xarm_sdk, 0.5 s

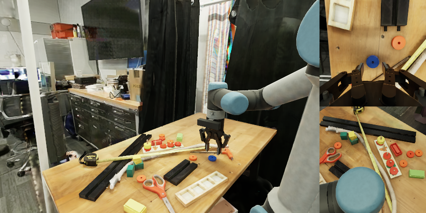R 399 -133 52, 0 0 -100, 100 8 0, 43. Camera 80 514 437, 69 -68 -25, -70 -71 -2
arm.set_servo_cartesian([398.9, -133.4, 52.4, 179.8, 0.2, 94.6])
arm.set_gripper_position(427)

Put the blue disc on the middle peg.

arm.set_servo_cartesian([399.1, -133.6, 21.7, 179.9, 0.0, 94.6])
arm.set_gripper_position(430)
